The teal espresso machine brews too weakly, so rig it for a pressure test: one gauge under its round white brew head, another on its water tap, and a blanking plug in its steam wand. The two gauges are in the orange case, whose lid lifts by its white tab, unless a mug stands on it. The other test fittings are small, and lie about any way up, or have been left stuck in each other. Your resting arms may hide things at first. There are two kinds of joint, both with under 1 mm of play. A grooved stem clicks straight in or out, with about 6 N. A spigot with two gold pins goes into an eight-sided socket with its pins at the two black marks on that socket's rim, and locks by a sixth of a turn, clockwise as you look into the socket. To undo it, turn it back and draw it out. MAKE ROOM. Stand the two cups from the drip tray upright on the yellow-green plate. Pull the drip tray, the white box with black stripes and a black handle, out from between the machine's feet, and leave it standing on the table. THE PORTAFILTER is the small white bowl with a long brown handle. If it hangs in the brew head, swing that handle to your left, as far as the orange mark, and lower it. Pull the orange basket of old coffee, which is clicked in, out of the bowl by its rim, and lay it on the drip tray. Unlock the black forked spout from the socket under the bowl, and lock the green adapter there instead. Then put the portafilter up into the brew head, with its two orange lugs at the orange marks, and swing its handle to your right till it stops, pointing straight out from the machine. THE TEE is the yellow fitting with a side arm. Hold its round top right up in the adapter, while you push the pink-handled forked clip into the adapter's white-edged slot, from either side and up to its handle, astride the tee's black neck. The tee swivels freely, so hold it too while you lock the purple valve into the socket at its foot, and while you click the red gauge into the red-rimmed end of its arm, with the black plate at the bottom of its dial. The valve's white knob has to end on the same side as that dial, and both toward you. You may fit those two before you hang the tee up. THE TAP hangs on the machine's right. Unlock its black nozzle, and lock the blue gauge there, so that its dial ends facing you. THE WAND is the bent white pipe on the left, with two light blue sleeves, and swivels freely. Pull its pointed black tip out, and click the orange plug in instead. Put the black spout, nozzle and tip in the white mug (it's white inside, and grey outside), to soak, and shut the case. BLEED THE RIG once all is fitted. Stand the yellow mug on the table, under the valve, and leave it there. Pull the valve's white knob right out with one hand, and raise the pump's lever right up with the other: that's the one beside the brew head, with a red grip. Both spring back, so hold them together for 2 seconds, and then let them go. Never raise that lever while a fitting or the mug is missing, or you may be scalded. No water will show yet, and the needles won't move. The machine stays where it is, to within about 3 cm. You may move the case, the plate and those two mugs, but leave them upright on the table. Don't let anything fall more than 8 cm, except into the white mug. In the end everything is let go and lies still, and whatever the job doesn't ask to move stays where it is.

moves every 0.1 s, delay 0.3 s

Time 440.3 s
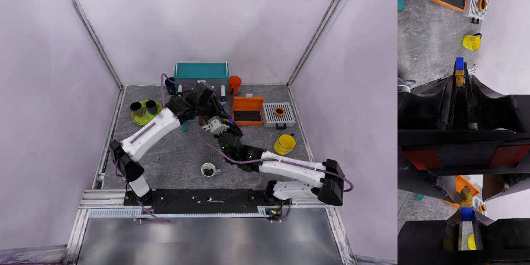C560 R532672361498517599570429513015 L523664361563567540568428512031

hold
hold
hold
hold
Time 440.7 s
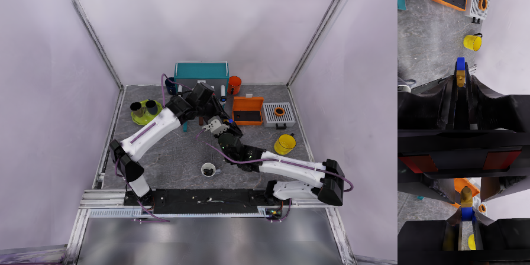C560 R532672361498517599570430513015 L523665361563567540569428513031

hold
hold
hold
hold
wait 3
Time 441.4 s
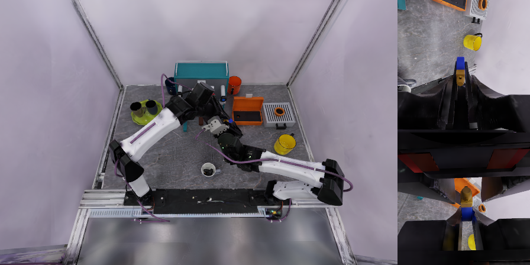C560 R532672361499517599570429513015 L523664360563567540569428513031

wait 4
R505505496 L492494505
R510510493 L485487511
R515516491499500501490 L476481514
R520518491 L469474517502499499500
R514513498499500505490 L463478512504498500500
R508511505499500507490 L458484505504497501500
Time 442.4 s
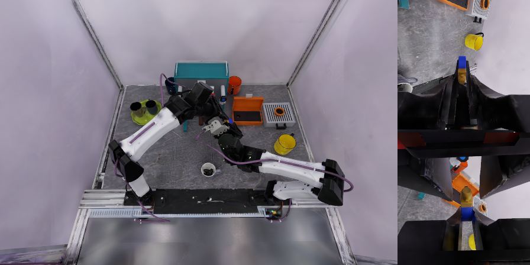C560 R533674361499517599570429513015 L520664361562568539569429514031

R501510510499499509490 L454484501506496501500
R497508509499498508490 L466490499505498501500
R493511512498495509490 L466501499505496501500
R491515516497494511490 L466511499505494501500
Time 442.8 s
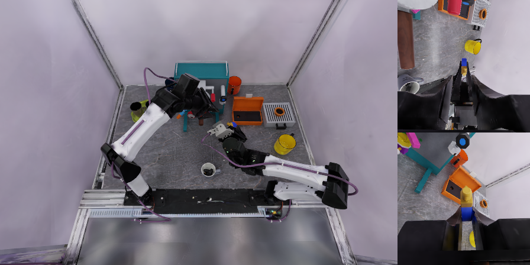C560 R537679360500518598571431512015 L509658366561567543568428516031

R491519521497494513490 L460518500506491501500
R489521523497493515490 L466516500511489498500
R485520524497491516490 L474517500515487496500
R483517524497490517490 L481523500516486496500
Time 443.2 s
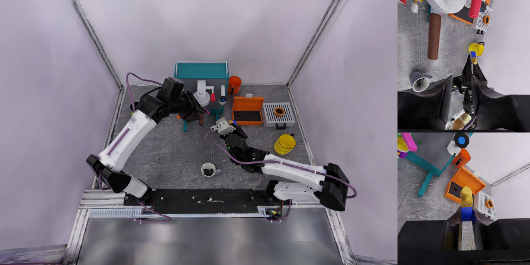C560 R538682364500519598577437513015 L497659362557567547568429519031

R482515524498489518490 L489526503515484495500
R481513522498488518490 L497526505515484494500
R481513521498488518490 L502527504515484493500
R482507514499490514490 L503514510513486494500
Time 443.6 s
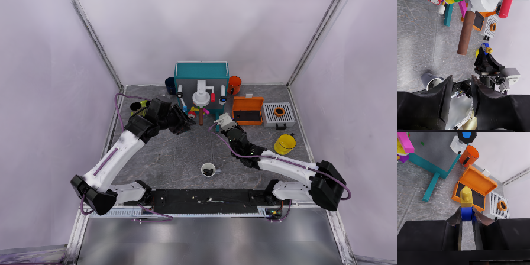C560 R538689372495523597583447516015 L486669356553564556565427521031

R481506515500490514490 L505512511513485493500
R481507516500489514490 L508512511514484492500
R483510521499489515490 L510525504513484492500
R487508515499491512490 L506516507510486493500
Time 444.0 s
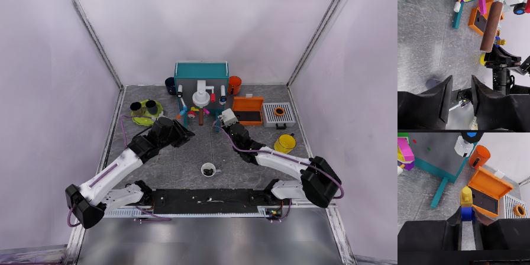C560 R536694378487524596589460522015 L485682351548557567561424521031

R483507516500490513490 L509511513511483491500
R480505518500488515490 L514510516513482489500
R479508524500487516490 L518522512513481489500
R480510528499487517490 L525524517512481489500
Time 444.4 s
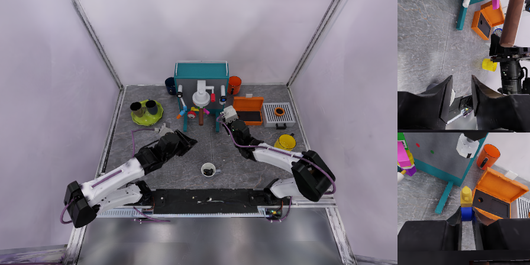C560 R535698384482526595591469526015 L487692347545553572559422521031

R476505530501485519490 L529516527513479487500
R472498530503484520490 L532506533514478484500
R472488529505484519490 L531495535514480483500
R474481524506485517490 L527485534513483483500
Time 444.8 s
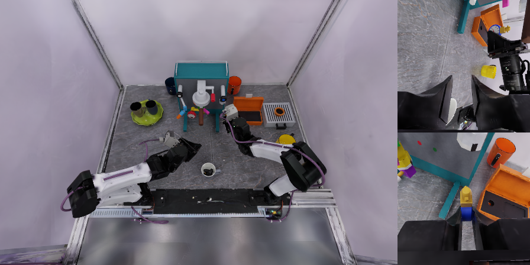C560 R533707390474529592592480533015 L493703347539546580554418521031

R476477519506487514490 L523478533512486485500
R479477516506489512490 L523474529510488486500
R481480514506490510490 L520475526509490488500
R484483512505491508490 L516482521507491491500
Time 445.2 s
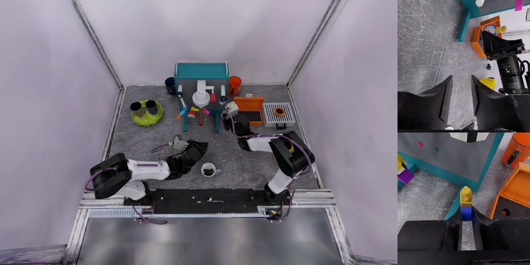C560 R530713397463528588591493541015 L502711354531538587546414521031

R486483510505492507490 L511487518506492494500
R488478508505493506490 L507490514505493495500
R489473507506494505490 L505490512504494496500
R489471506506495504490 L504490511504495496500
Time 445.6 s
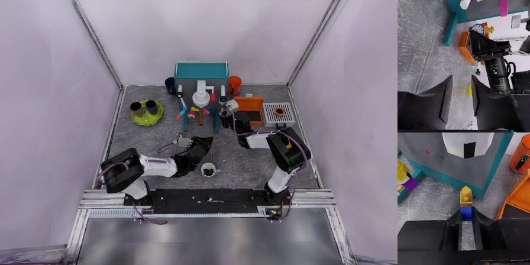C560 R527713400456525586589499545015 L508707359529531590538409519031

R491470506505495504490 L504491510503495497500
R491471505505496504490 L504492510503495497500
R492474504504496503490 L504493509503495498500
R493476502504496503490 L503494509503495498500
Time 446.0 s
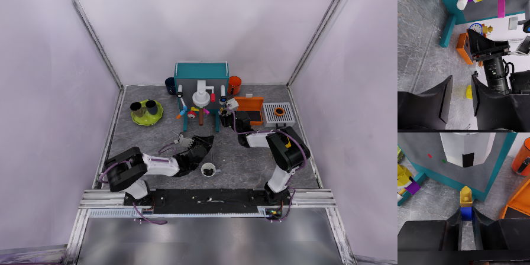C560 R526712401454523586588501547015 L509707360529529591536408518031

R493476502504496503490 L502495508503495498500
R493476502504496503490 L502494508503495498500
R493475502505496503490 L502494507503496498500
R494477502505496503490 L500495505502497499500
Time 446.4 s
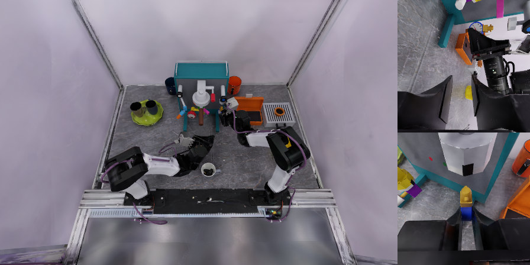C560 R526711402454523586588501547015 L509706360528529592535408518031

R496483501504497502490 L500497502
R498492501
hold
R500502500
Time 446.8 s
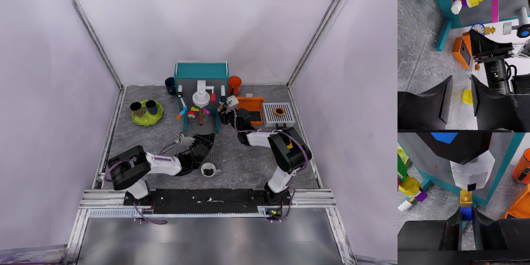C560 R524706402451519585587502549015 L510705362525526593533407517031

R501503500 L500502499
R501503500 L500502499
R501503500 L500502499
R501503500 L500502499
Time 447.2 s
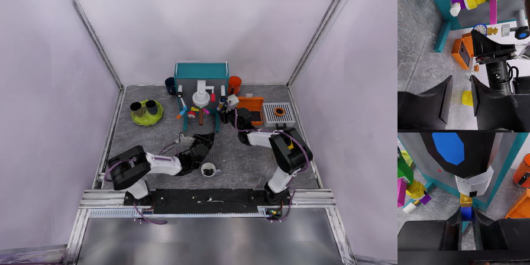C560 R524705402450518585586502551015 L509704363524526594533407517031

R501503500
R501502500
R501502500
R501503500 L500502499
R501502500
R501502500
R501502500
R501502500
R501502500
R501502500
R500502500
R503501501
R505499502
R504499502
R502499501
R499496500
R498493499
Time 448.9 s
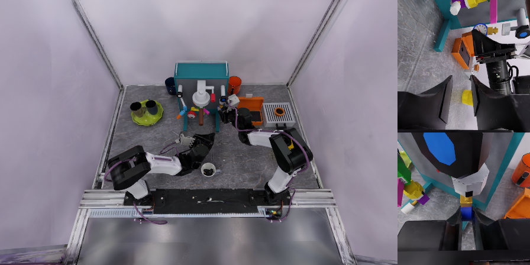C560 R525705403451518585587502550015 L510704363525526593533407517031

R497493499
R497493499
R497491500
R497490500
R497490500
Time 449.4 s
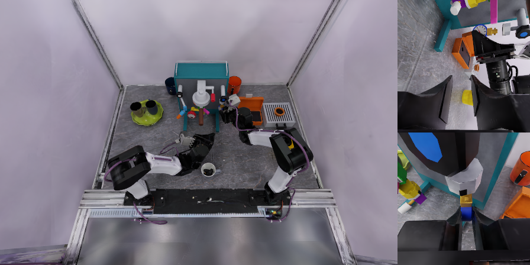C560 R526705403451519585587502549015 L510705363525526593533407517031

R497489500
R497490500
R498490500
R498494500
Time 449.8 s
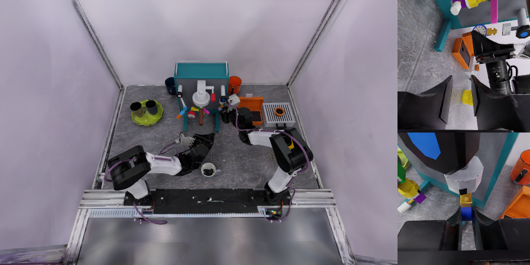C560 R526706403451520585587502549015 L510705363525526593533407517031

R499498499
hold
R500502499
hold
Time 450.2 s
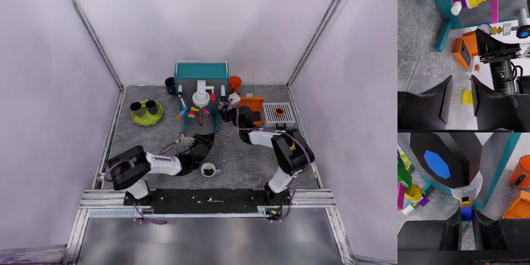C560 R525702403450518585587502550015 L510705363525526593533407517031

hold
R500499500
R499497499
R499495499
R499492499
R500493501
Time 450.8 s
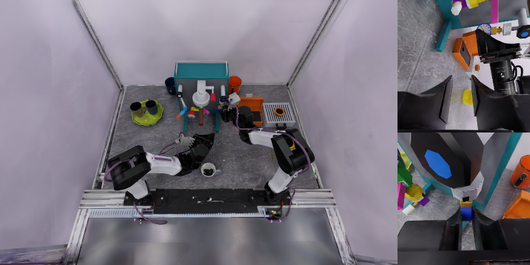C560 R525703403450519585586502550015 L510705363525526593533407517031

R500495501
R500498501
R500498501
R501498501
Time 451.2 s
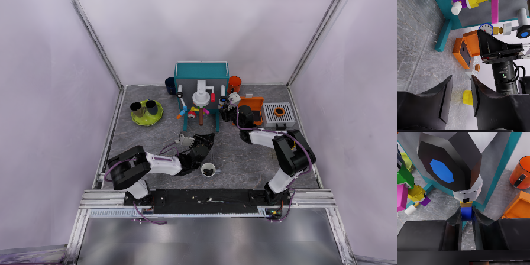C560 R525701403450519585586502550015 L510705363525526593533407517031

R501498501
R500497501
R500498501
R500498501
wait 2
R501496501
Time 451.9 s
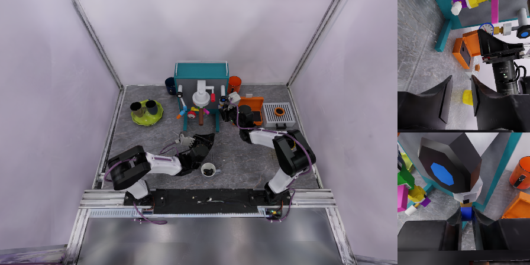C560 R525701403450519585586502550015 L510705363525526593533407517031

R500493501
R500494500
R500492500
R500494500500500499490
R500497500
R499495500
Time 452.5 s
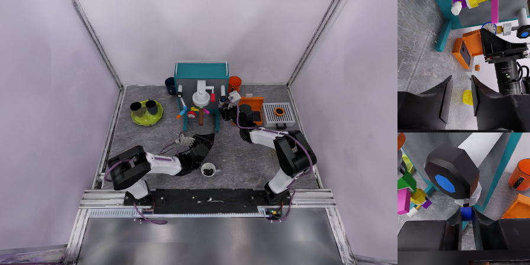C560 R525699403450518585586502550015 L510705363525526593533407517031

R500492501502500500490
R499492501
R499492501
R499492501
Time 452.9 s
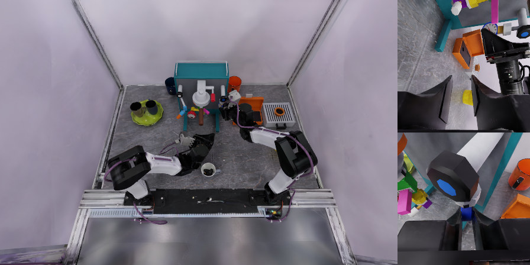C560 R525699403450519585586502550015 L510705363525526593533407517031

R499492501
R499492501
R499492501
R499492501
R499492501
R499492501
R499492501
R499493501
R499493501
R499493501
R499493501
R499493501
R499493501
R499493501
R499493501
R499493501
R499494501
R500497501501495501490
R500500500500490501490
R501503500500487501490
R498503499500480501490
R498503500500476501490
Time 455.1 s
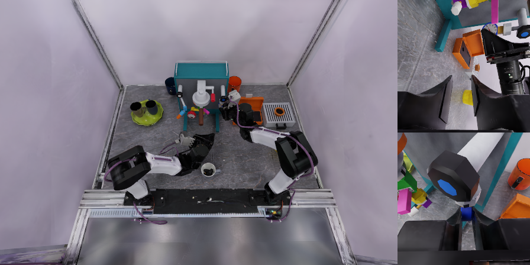C560 R525698403450520584586501550015 L510705363525526593533407517031

R497502501500473501490
R496502501500472501490
R497502502501472501490
R497502502501472502490
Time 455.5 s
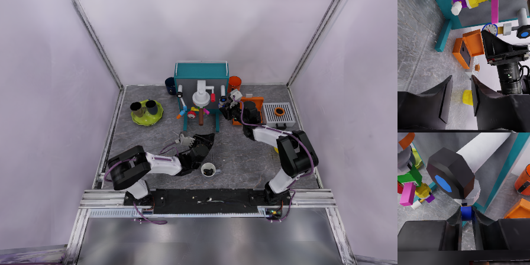C560 R525698403438520576578502563015 L510705363525526593533407517031

R496502502501471502490
R497502503501472502490
R497502503501472502490
R497501503501473502490
